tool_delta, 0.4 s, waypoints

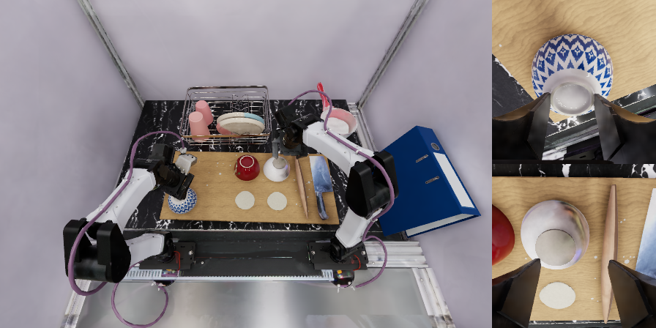R 153 731 470, 2 92 40, 100 -2 -1, 77. L -267 773 331, 16 95 26, 87 -1 -49, 49. Camera 854, -1 86 51, 100 1 0

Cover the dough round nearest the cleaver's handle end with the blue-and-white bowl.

R506566466503501499501 L526518463501502500485
